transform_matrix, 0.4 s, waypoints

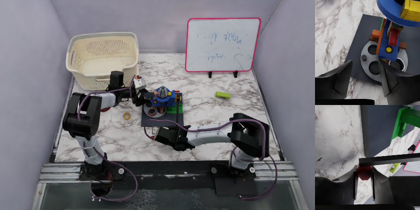R 194 -77 40, 64 -1 -77, 77 -4 64, 24. L 370 94 88, 24 -91 -33, -97 -24 -2, 56. Camera -168 55 940, 49 -1 -87, -1 -100 1
right matrix: 0.039 0.769 0.639 0.194 0.999 -0.042 -0.010 -0.077 0.019 0.638 -0.769 0.040; gripper: 0.024
left matrix: 0.061 -0.970 0.237 0.370 -0.330 -0.243 -0.912 0.094 0.942 -0.022 -0.335 0.088; gripper: 0.056

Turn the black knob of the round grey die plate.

right matrix: 0.039 0.769 0.638 0.193 0.999 -0.043 -0.009 -0.077 0.021 0.638 -0.770 0.040; gripper: 0.000
left matrix: 0.095 -0.970 0.223 0.376 -0.360 -0.242 -0.901 0.089 0.928 0.005 -0.372 0.076
